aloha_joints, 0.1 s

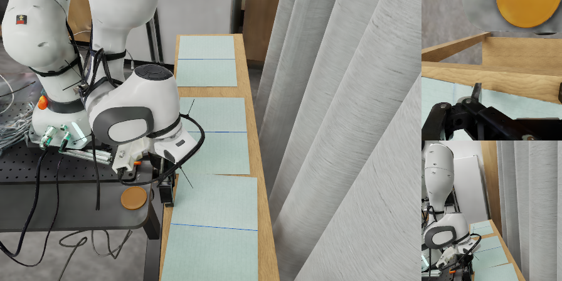R joints 12 26 -57 -162 -64 195 24, 250 -220 31, 0 -21 -98, 0 98 -21, 88. Camera 340 -615 748, 2 62 -79, 100 -3 0
[0.202, 0.458, -0.987, -2.834, -1.124, 3.404, 0.422, 1.00]

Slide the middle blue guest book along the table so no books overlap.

[0.275, 0.448, -1.022, -2.868, -1.114, 3.402, 0.449, 1.00]
